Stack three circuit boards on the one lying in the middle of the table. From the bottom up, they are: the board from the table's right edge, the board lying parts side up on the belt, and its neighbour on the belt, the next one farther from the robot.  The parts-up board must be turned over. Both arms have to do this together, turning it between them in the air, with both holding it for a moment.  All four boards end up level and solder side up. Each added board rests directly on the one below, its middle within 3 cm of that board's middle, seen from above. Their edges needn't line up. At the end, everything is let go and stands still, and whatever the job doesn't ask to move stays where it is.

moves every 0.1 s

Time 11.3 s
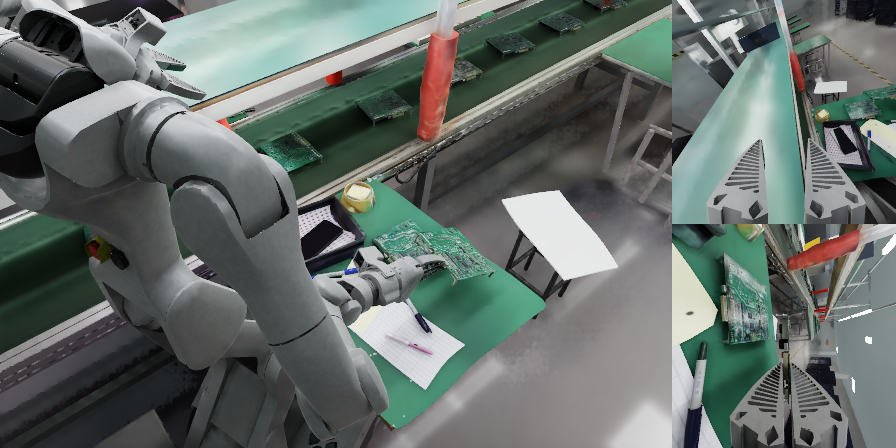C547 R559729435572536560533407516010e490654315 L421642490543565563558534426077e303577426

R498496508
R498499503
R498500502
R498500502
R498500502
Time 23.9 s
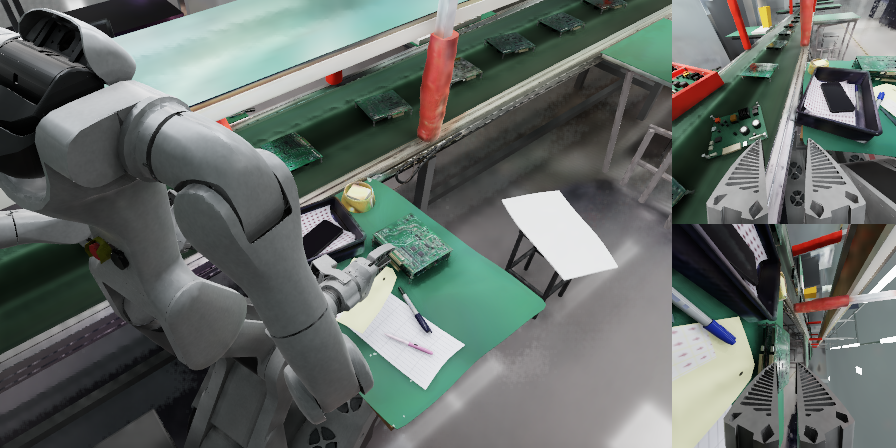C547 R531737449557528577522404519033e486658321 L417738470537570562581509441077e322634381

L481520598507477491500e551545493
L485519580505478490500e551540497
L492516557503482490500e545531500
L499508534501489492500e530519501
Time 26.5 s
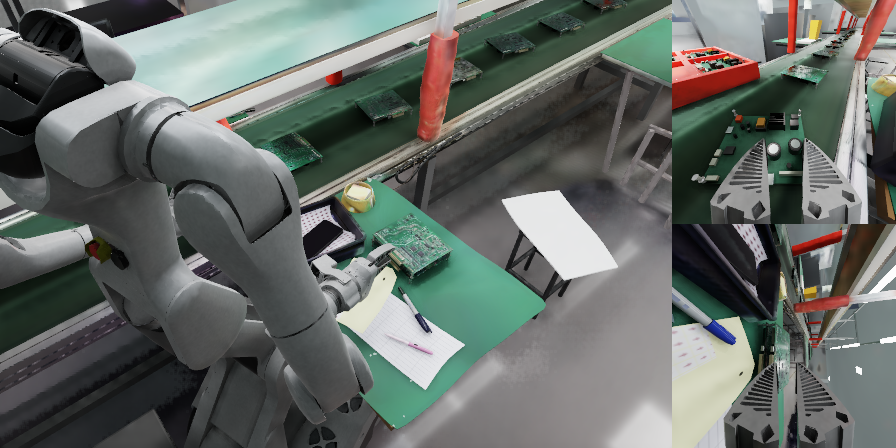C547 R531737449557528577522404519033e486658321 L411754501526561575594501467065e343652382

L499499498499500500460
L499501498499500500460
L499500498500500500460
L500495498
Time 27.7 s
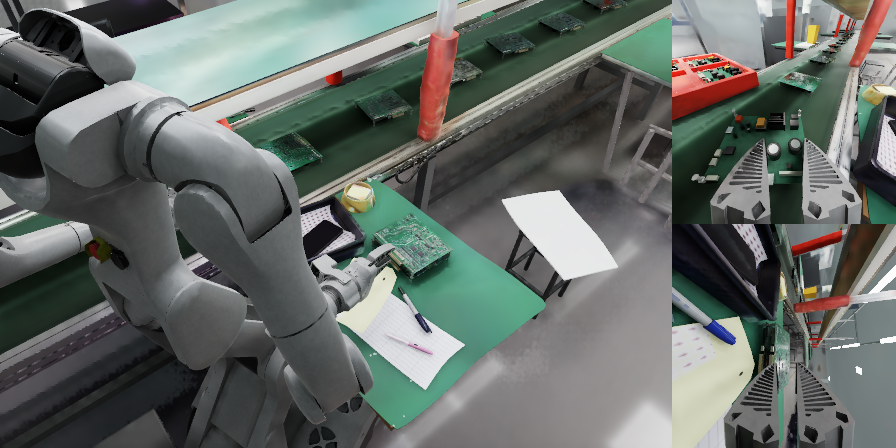C547 R531737449557528577522404519033e486658321 L413746499526561575594500466065e342650379

L498501499
L498501499
L498501499
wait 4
L503499500499500499490e501501500
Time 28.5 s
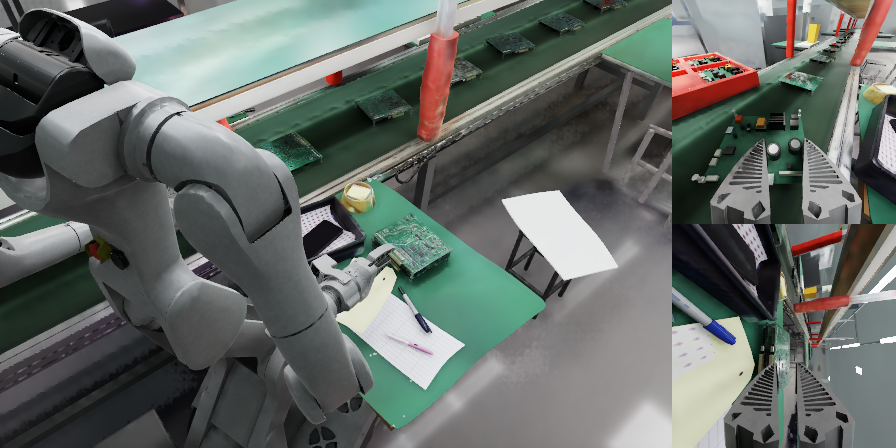C547 R531737449557528577522404519033e486658321 L413746499526561575594501467065e342650379

L513498501499499496490e503503503
L527495504498499491490e506506506
L541490507497499486490e509509510
L554484510497499481490e512511513
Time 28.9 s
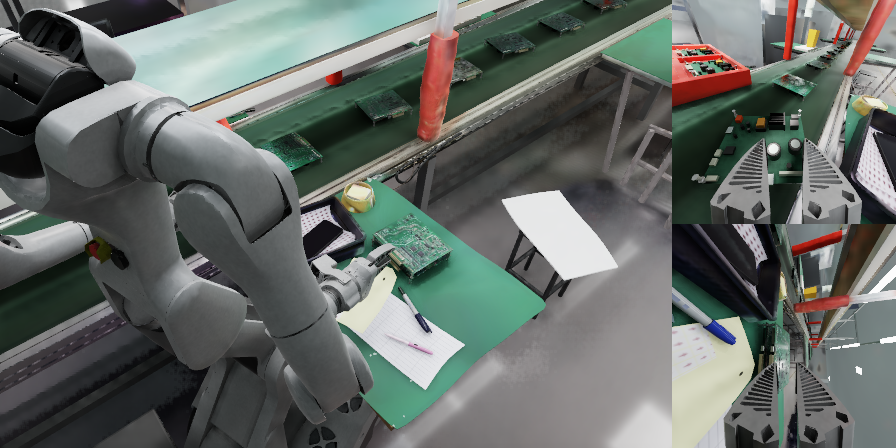C547 R531737449557528577522404519033e486658321 L424744500533560572594486469065e344652381

L565479510496499478490e515513516
L573471513495498475490e518514519
L580461515495499473490e521514522
L584452516495499471490e523514524
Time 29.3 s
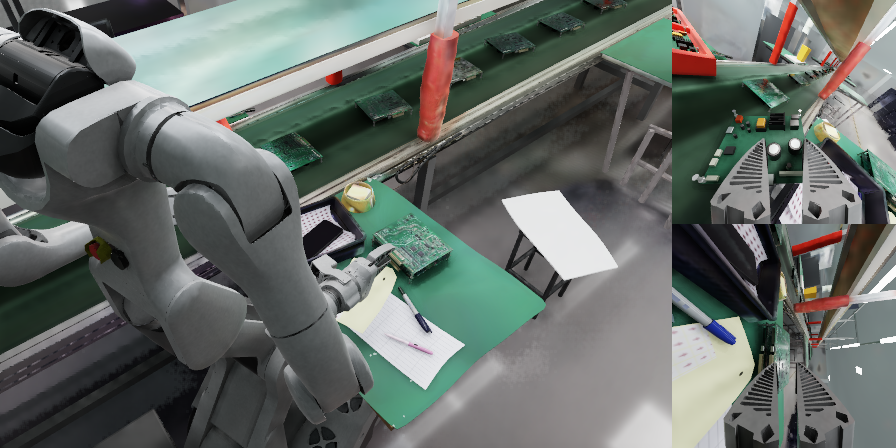C547 R531737449557528577522404519033e486658321 L453733503551552568584452473065e351657388

L585443516494499469490e525514526
L584435516494500468490e526512527
L582426516493501467490e527511529
L577420516493501467490e528509530
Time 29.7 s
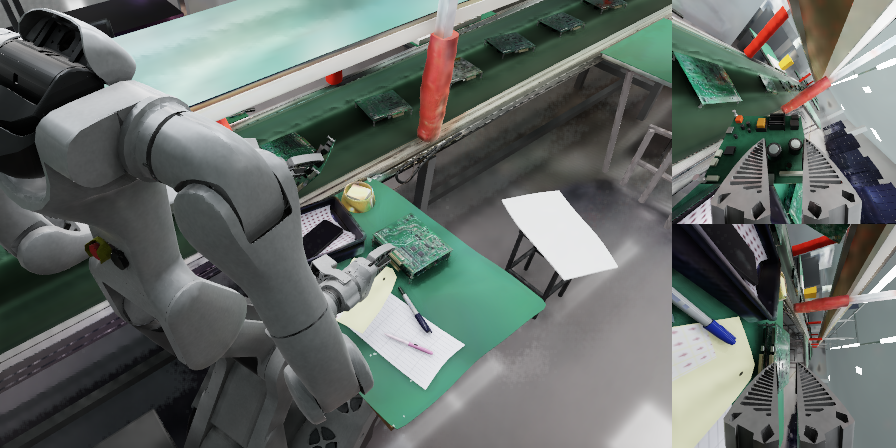C547 R531737449557528577522404519033e486658321 L483713506569535564558421480064e360661397

L570415514493502468490e528507530
L564412513493503469490e528505530
L556411512492503470490e528503530
L549413510492503471490e527501529
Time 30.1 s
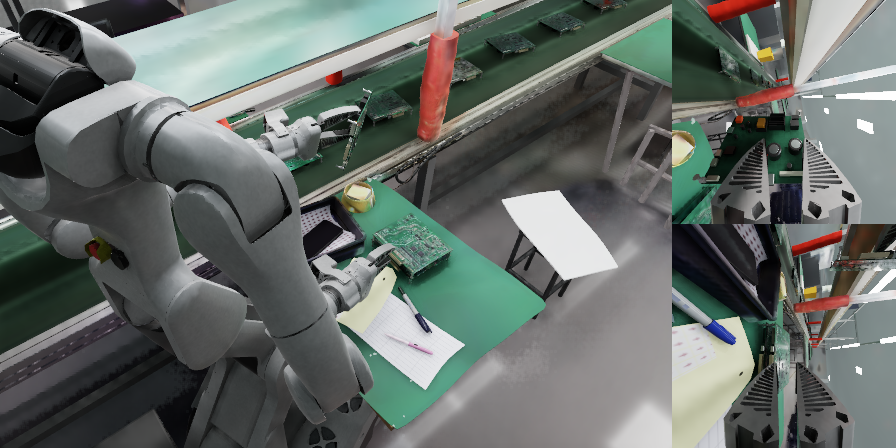C547 R531737449557528577522404519033e486658321 L511676510582507557514401492064e371663410

L541417509492503473490e525500528
L534423508493503476490e524498526
L527429507494504478490e522497523
L521437506494504481490e519497521
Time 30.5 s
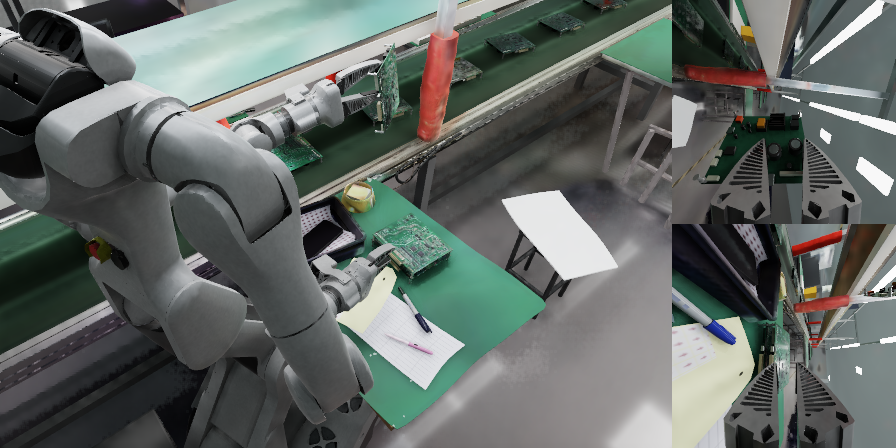C547 R531737449557528577522404519033e486658321 L524648512583486553482402503064e380663419

L518446504494504484490e517496518
L513456503495503487490e514496515
L508468504497501490490e510497511
L504480504498500494490e507498507
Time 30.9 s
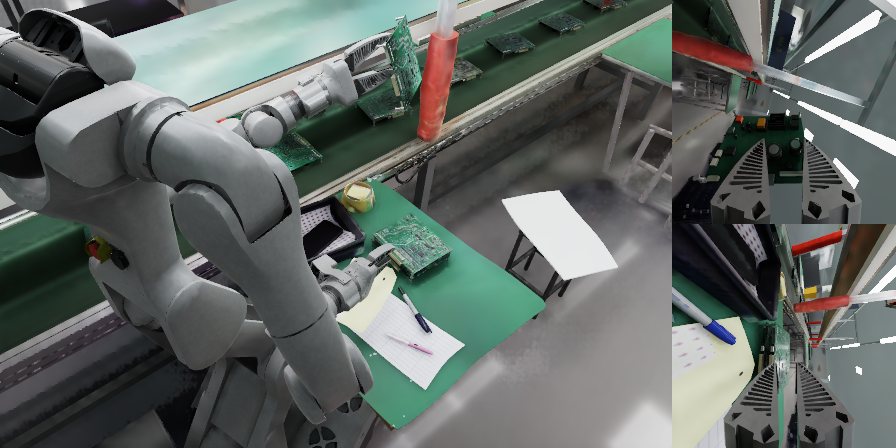C547 R531737449557528577522404519033e486658321 L530634512583477551467406511064e385662423

L501490504499500497490e503499503
L499495503
L499497502
L500497501
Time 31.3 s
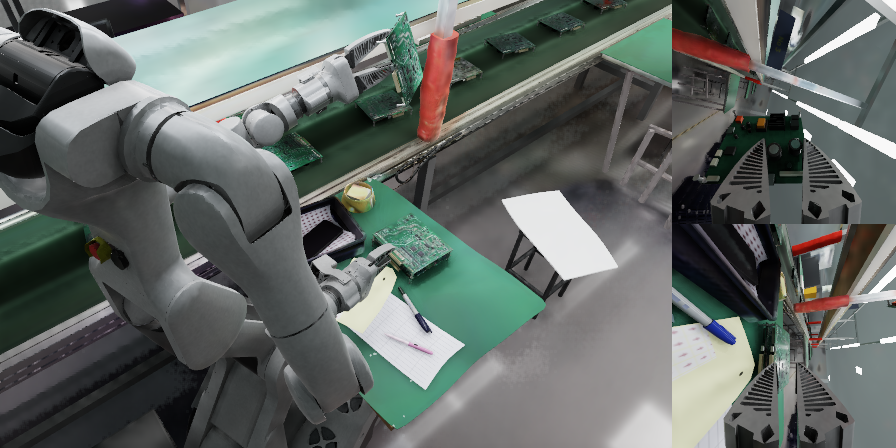C547 R531737449557528577522404519033e486658321 L530633512582476551466407511064e385661424

L500498501
L500498501
L499498501
L499497501
L500498501
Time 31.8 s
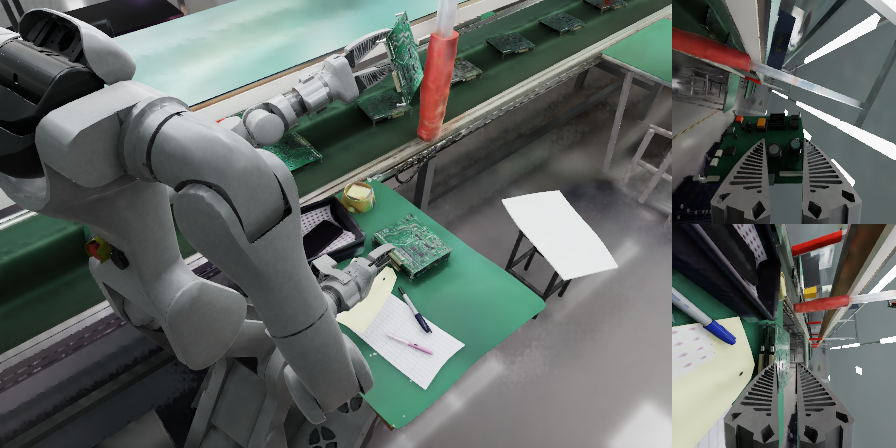C547 R531737449557528577522404519033e486658321 L530632512582476551466407511064e385661424

hold
hold
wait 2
R500497505502501504500e499500501
R501487518508504513500e501500501
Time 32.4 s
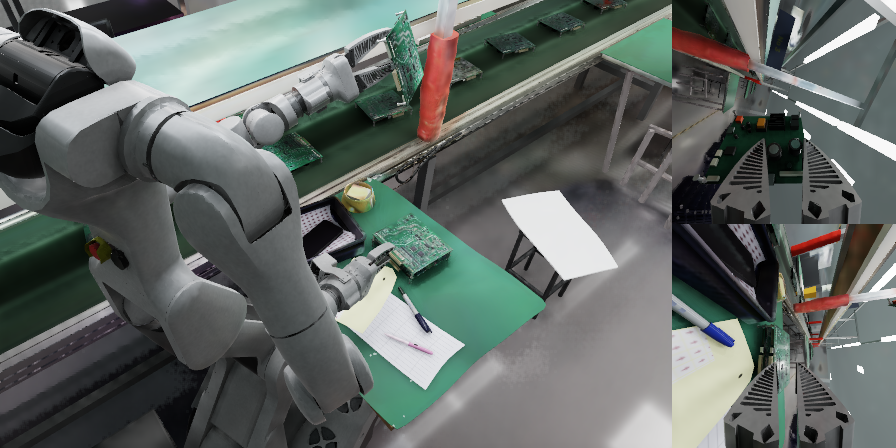C547 R531737450557529577524405518033e486658321 L530632513582476551465407511064e385661424

R502468537516506524500e503500503
R499439557524505531500e505500503
R496405568532502534500e506499502
R494373568537498533500e508498501
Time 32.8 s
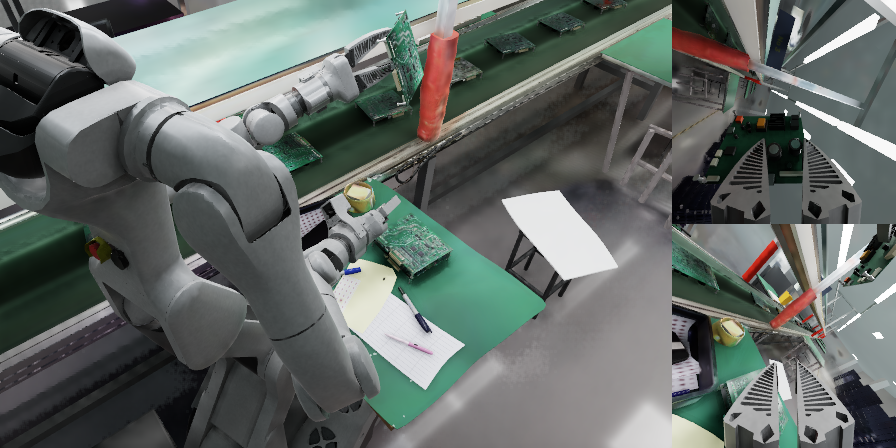C547 R532708474549524584566427482033e488658322 L530632513582476551465407511064e385661424

R492350557539494529500e508498500
R491345538537492522500e508497499
R490367519530492515500e506498498
R492414506519494508500e504498499
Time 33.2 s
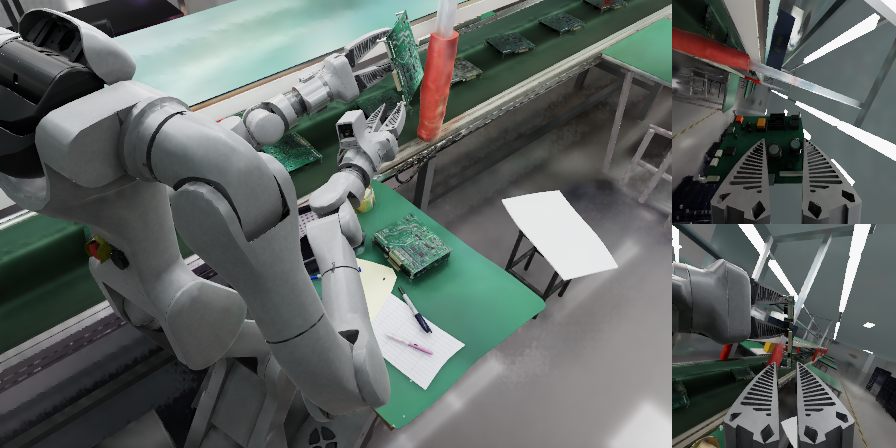C547 R530656487538497592584460464033e491657322 L530632513582476551465407511064e385661424

R496464501508497503500e502499499
R500493500
hold
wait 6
R506500513e502504514
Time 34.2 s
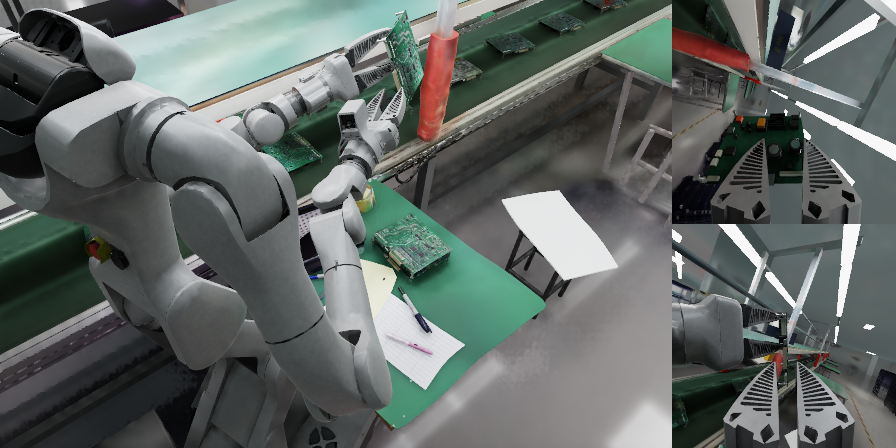C547 R529648488536492593586465464033e492657324 L530632513582476551465407511064e385661424

R517499539e507509540
R518495548e508509549
R511491529e506504531
R502494510
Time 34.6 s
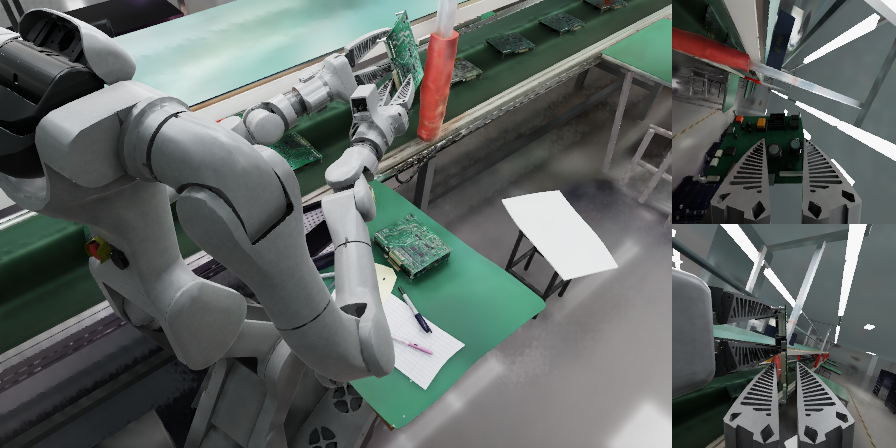C547 R535647500536492593586465463033e494659335 L530632513582476551465407511064e385661424

R498500502
R498501502
R498500502
R498500501
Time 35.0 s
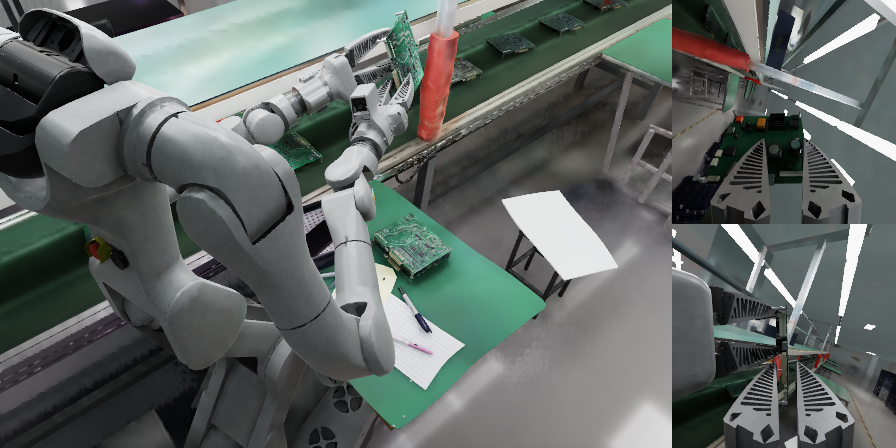C547 R534647501536492593586465464033e494659336 L530632513582476551465407511064e385661424

hold
hold
R499500500500500500468
R500499500500500500468
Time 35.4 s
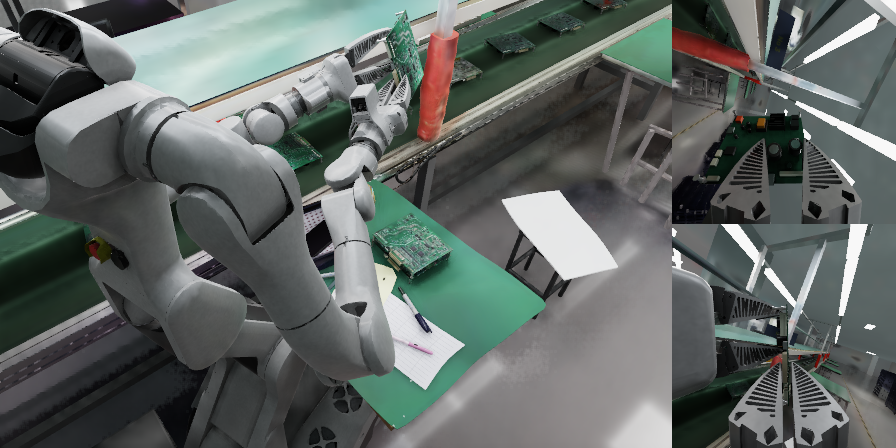C547 R534647501536492593586465464014e494659336 L530632513582476551465407511064e385661424

R500499500500500500486
R500499500500500500489
R500499500500500500489
R500499500500500500489
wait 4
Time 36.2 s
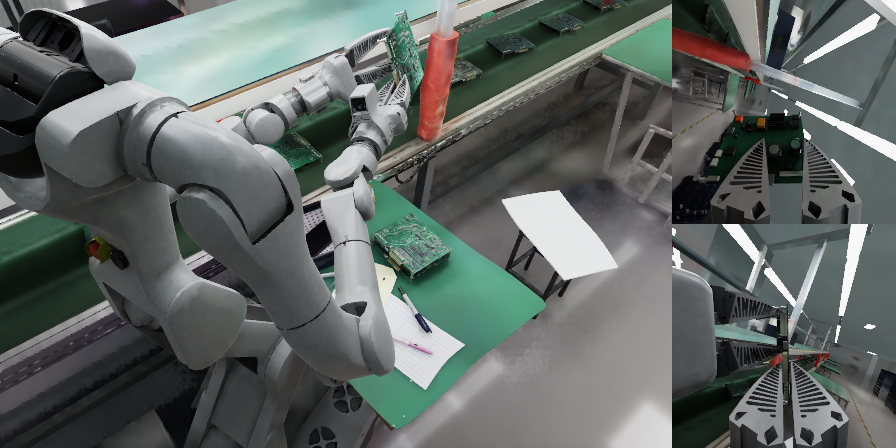C547 R534647501536492593586464464012e494659336 L530632513582476551465407511064e385661424

L500500500500500500518
L500500500500500500518
L500500500500500500517
hold
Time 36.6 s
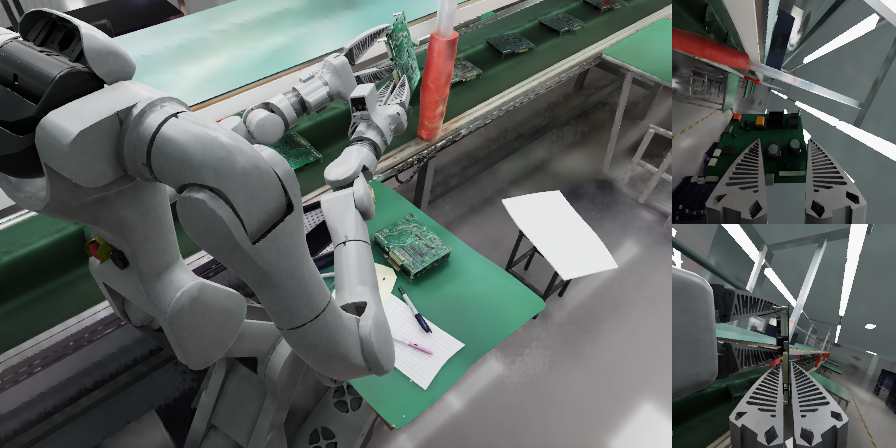C547 R534647501536492593586465464012e494659336 L530632513582475551465407511080e385662424

hold
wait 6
L483508500e486503494
L452519497e460505483
L444523493e452504480
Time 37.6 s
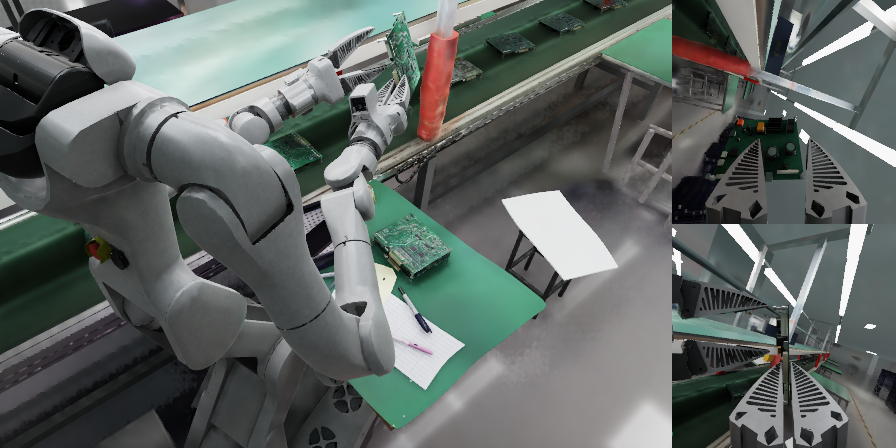C547 R534647501536492593586465464012e494659336 L518635513582475551464407511080e378662421

L469516492e471502487
L492507495
L499501498
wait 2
R511506496499503497490e501499499
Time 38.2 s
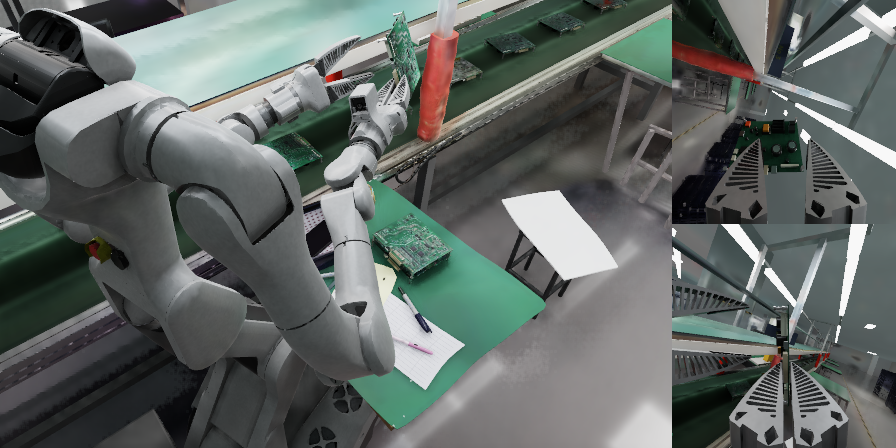C547 R534647501536492593586465464012e494659336 L514638511582476551465407511080e372663419

R531517488497508492490e503498496
R535521485496509492490e504498496
R517514492497504496490e502499497
R502506498
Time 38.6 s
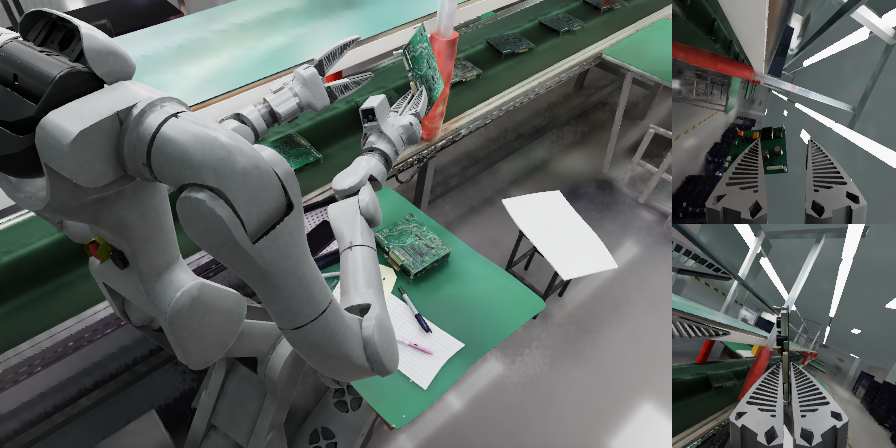C547 R545652497544492590579456457012e495659335 L514638511582475551465407511080e372663418

R499504499
R500503499
R500503499
R500501500
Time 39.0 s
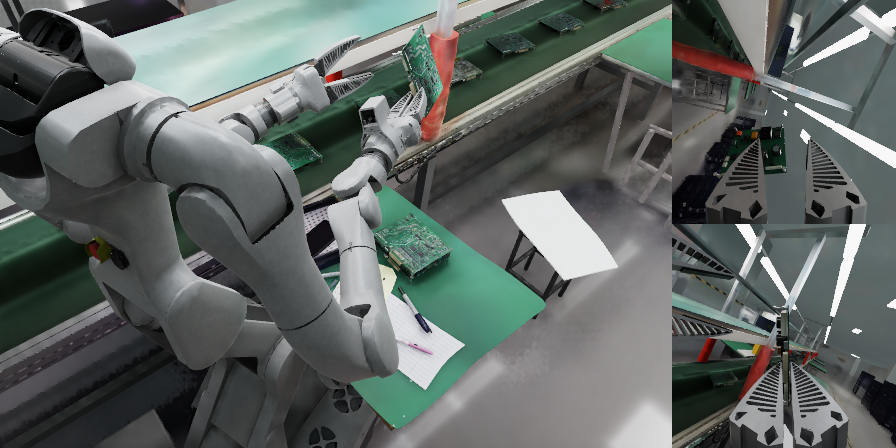C547 R544652496544492590579456458012e495659334 L514638511582475551465407511080e372663418

hold
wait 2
R503520497496502499490e497501500
R509570487485508494490e492502498
R512628466471513487490e485504495
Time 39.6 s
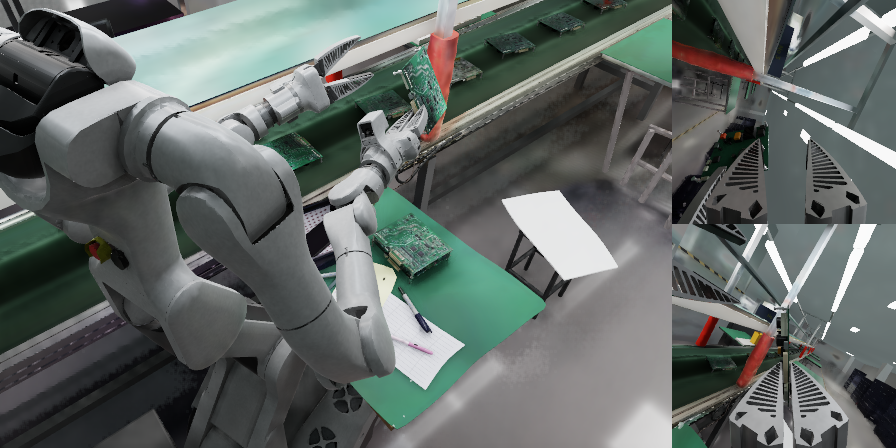C547 R547670493550501587572444459012e493659334 L514638511582475551465407511080e372663418

R511657441462515479490e480505492
R506598456476509486490e487503495
R501584447475506481490e486503494
R495582429469504467490e482503493
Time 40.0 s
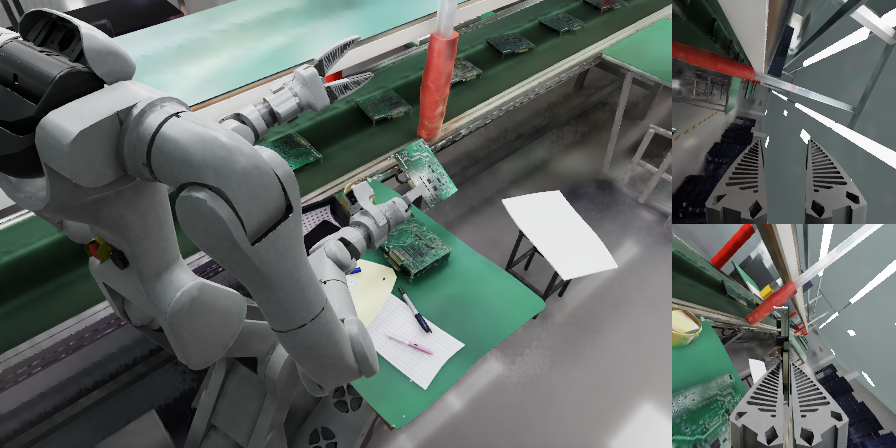C547 R549713471564516575545413481012e487660331 L514638511582475551465407511080e372663418

R484584419466502464490e479502490
R483543441476498468490e483501492
R486518466486497479490e489501495
R493506486494498491490e495500498
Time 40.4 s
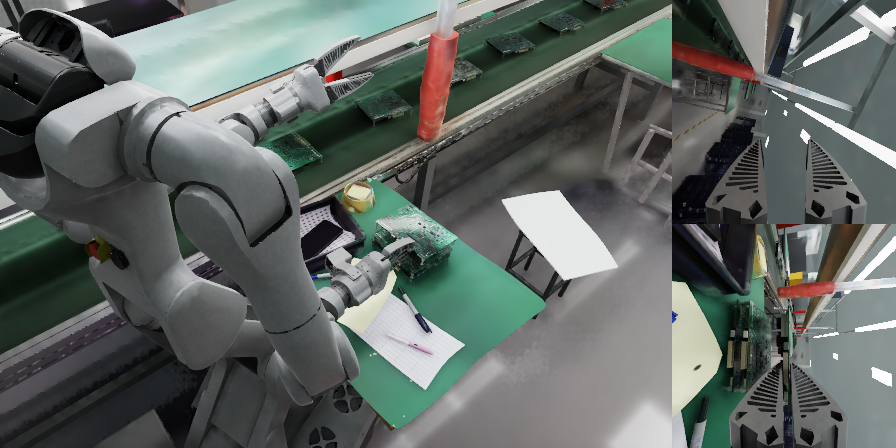C547 R544730451568514572511401508012e481661329 L514638511582475551465407511080e372663418

R497501497
R498501499
hold
hold
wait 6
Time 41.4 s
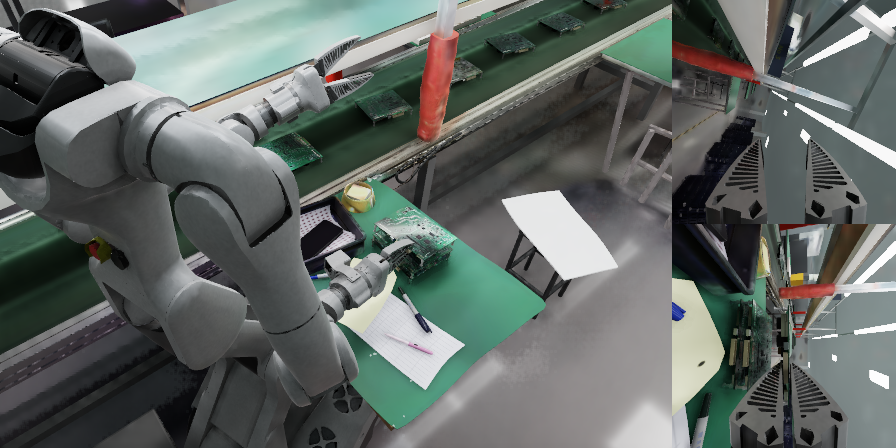C547 R543730450568513572509401510012e481661329 L514638511582475551465407511080e372663418

R501499506498503503490 L500500500500500500460
R501499511496507506490 L500500500500500500460
R501495516496508508490 L500500500500500500469
R502495517496508508490 L500500500500500500495
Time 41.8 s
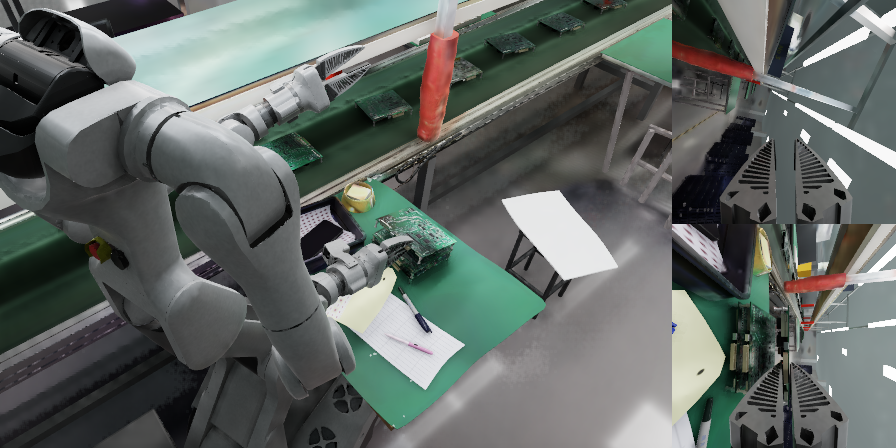C547 R543731453572523565518403515012e480662332 L514638511582475551465407511033e372663418

R502500512498505505490
R501504507
R501506502500500501514
R501501502500500500512
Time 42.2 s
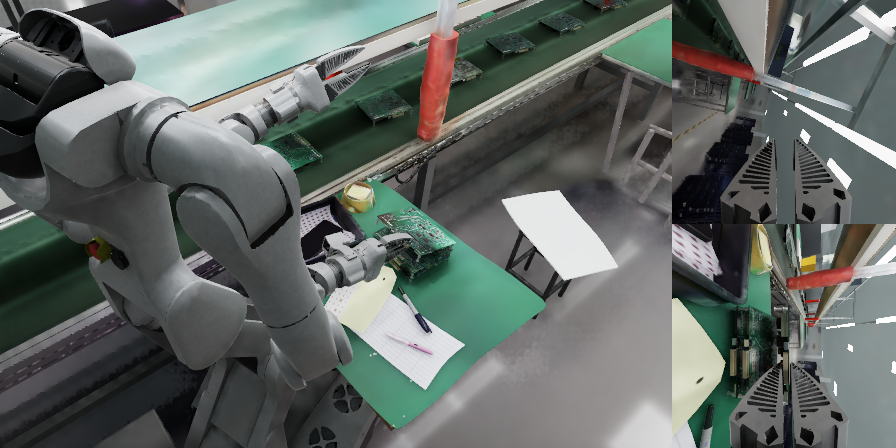C547 R543732455573526563521403516016e479662335 L514638511582475551465407511032e372663418

R502500502500500500511
R501500502
hold
hold
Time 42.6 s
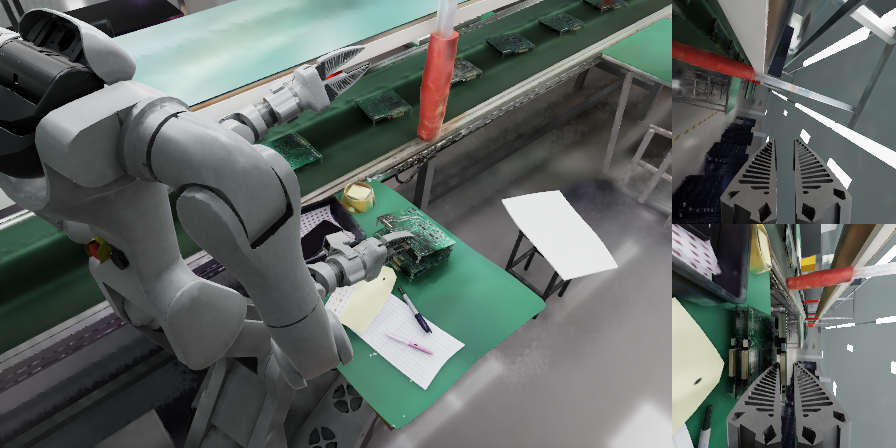C547 R543731455574526563520403516022e479663335 L514638511582475551465407511032e372663418

hold
R497505497
R493509494
R491510493
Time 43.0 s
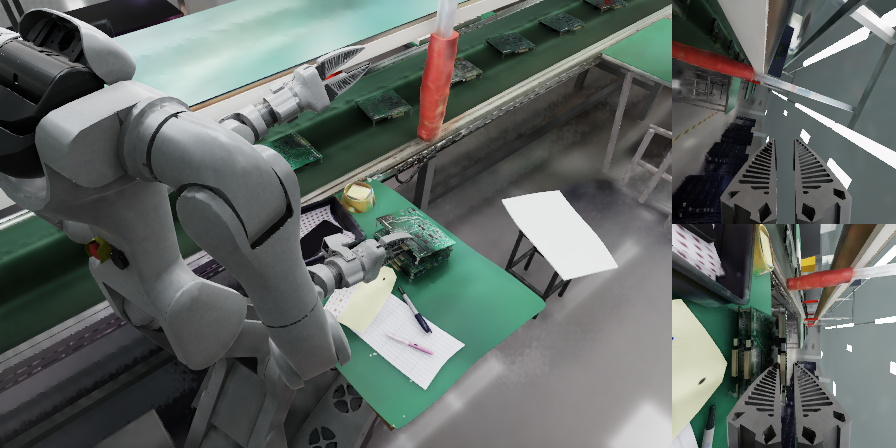C547 R542733455574525563520403516022e478663335 L514638511582475551465407511032e372663418

R493512495500501501506
R496514496500501501506
R498515497500500501509
R499515497500500501507
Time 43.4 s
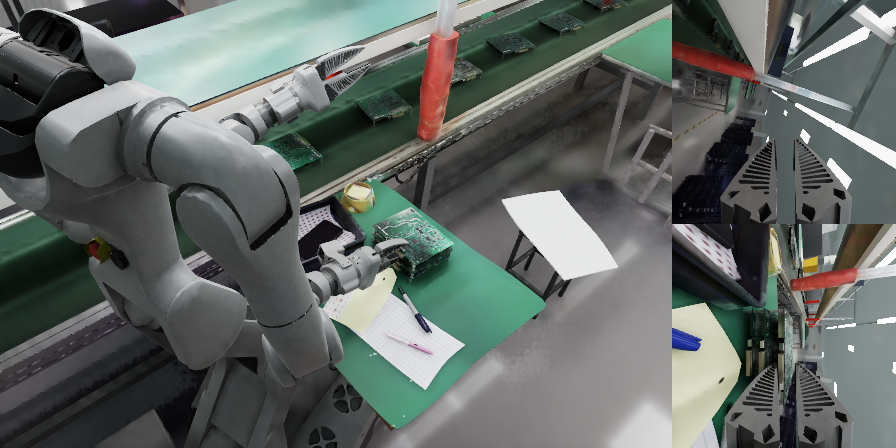C547 R540738453573526563521403516030e476663336 L514638511582475551465407511032e372663418

R496509494500497500500
R492502492500494500500
R489500490500492500500
R489502490500492500500
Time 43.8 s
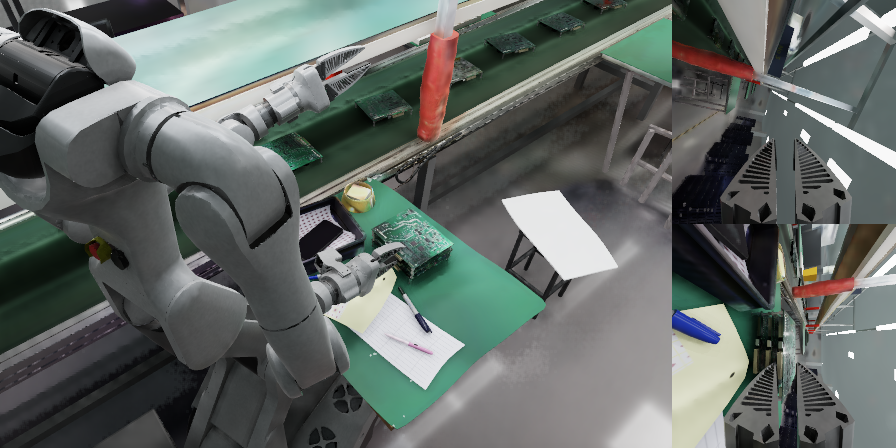C547 R537739451568526569520403517032e478662331 L514638511582475551465407511032e372663418

R490502491500493500500
R493502493500495500500
R495498496500496500494
R496495497499496500494
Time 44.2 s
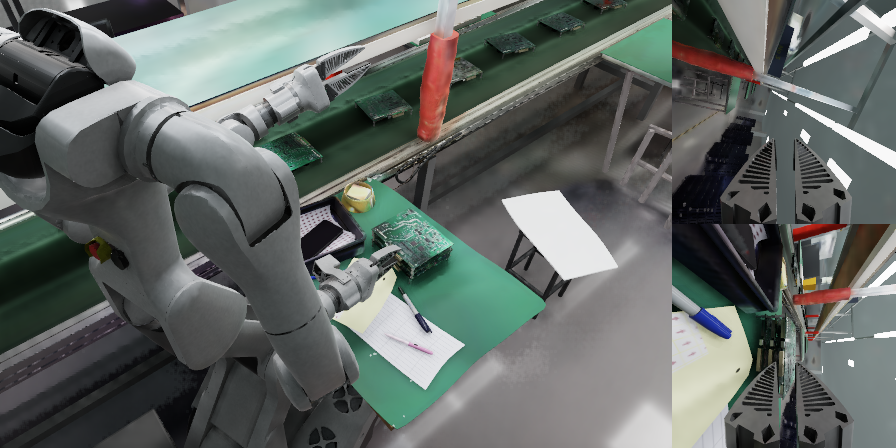C547 R535738450563525573518403518028e482660326 L514638511582475551465407511032e372663418

R497494497499496500500
R498494496
R498495496500498500500
R497496496500497500500
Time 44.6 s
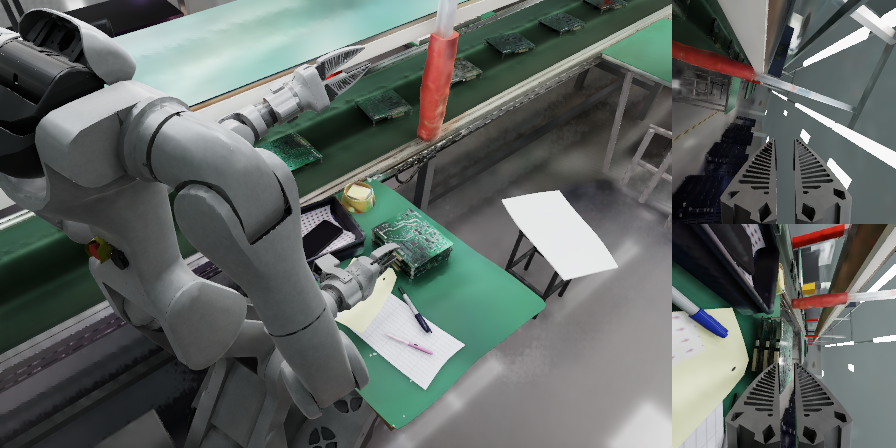C547 R534735449561525575517403519026e485659322 L514638511582475551465407511032e372663418

R497497496499497500500
R497498497499497500500
R498498497
R498498497500498501500
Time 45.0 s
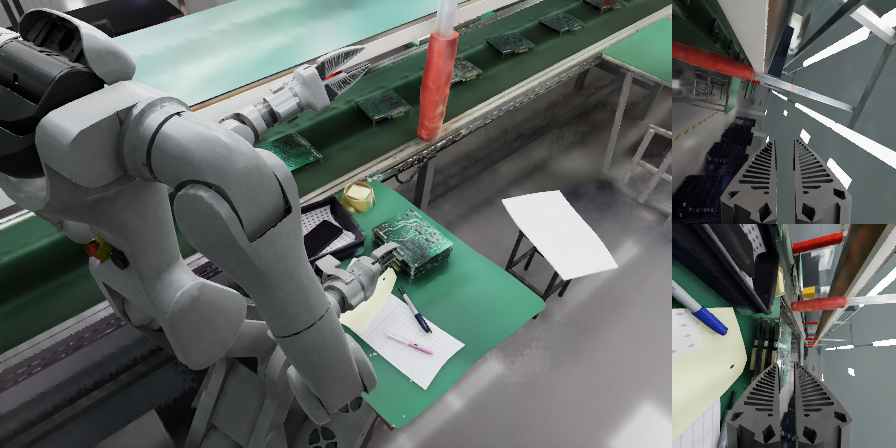C547 R534734449558525577516403520026e487657320 L514638511582475551465407511032e372663418

R497498498
R498499498
R498499498500499500500
R498498498500498500500
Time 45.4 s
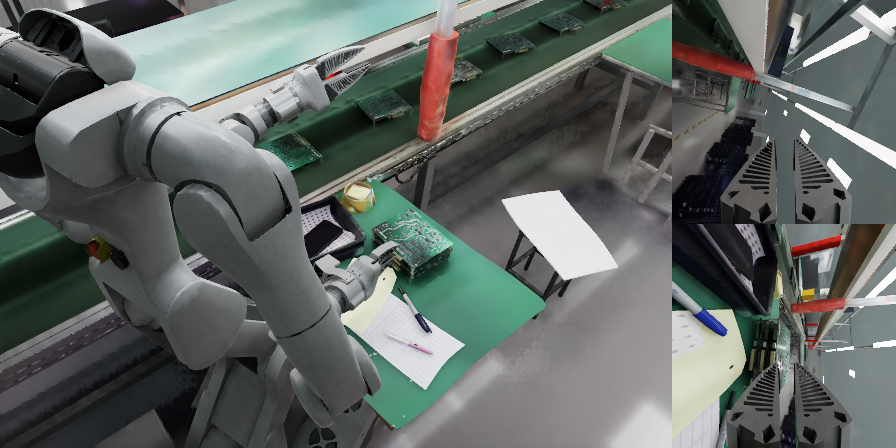C547 R533733448557526578517403519026e488656319 L514638511582475551465407511032e372663418

R498498498
R497499498
R497499498499498500500
R497499498
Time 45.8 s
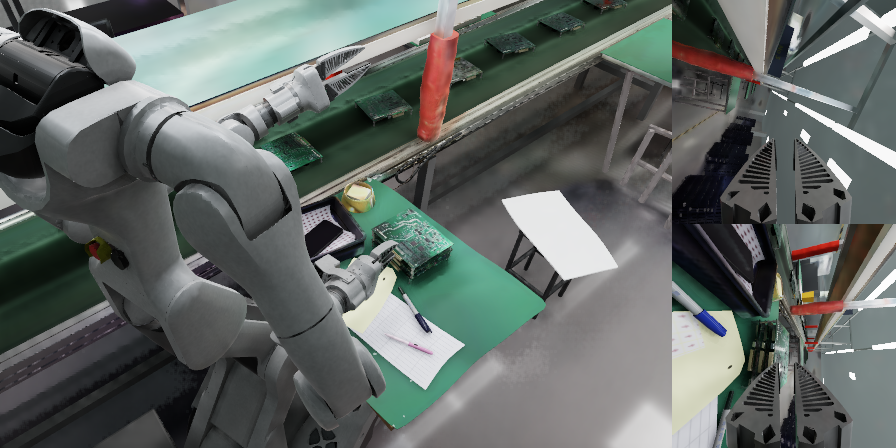C547 R533732448555526579516403520026e490656317 L514638511582475551465407511032e372663418

R499498497
R498499497500499500500
R498499497500498500500
R498499498
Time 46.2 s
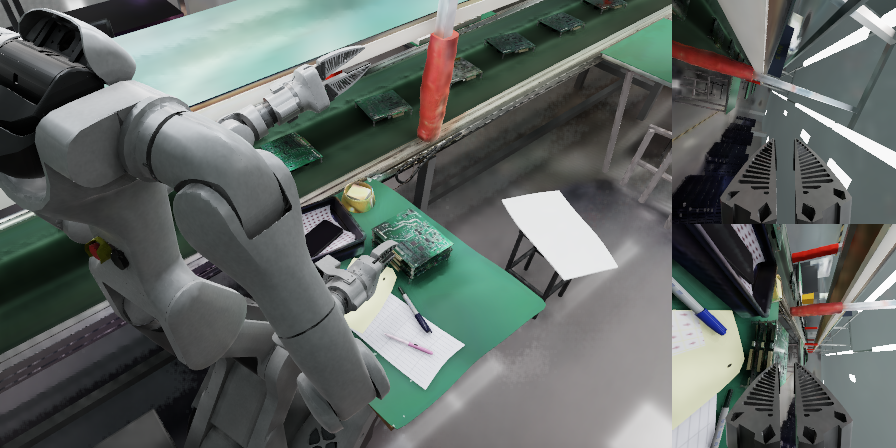C547 R532731448554526580516403520026e491655316 L514638511582475551465407511032e372663418

hold
hold
hold
R498501500
hold
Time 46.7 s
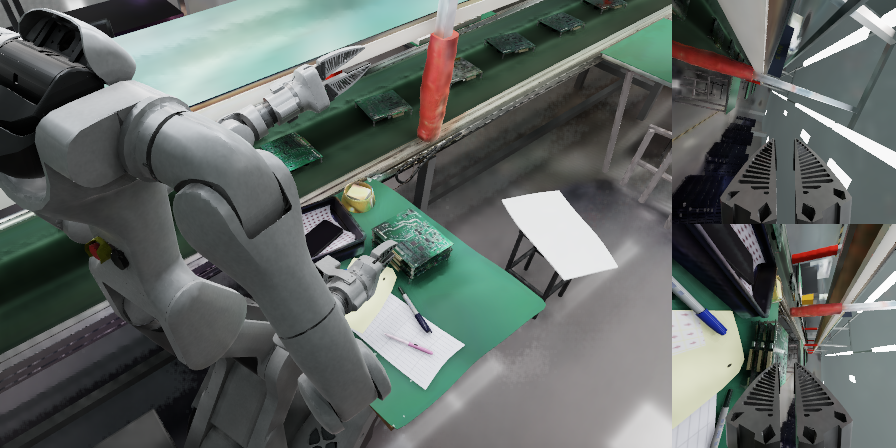C547 R532731448554526581516403520026e491654316 L514638511582475551465407511032e372663418

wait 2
R501501494496500502500
R502502488492499504500
R505501484491499504500
R506501484492499504500
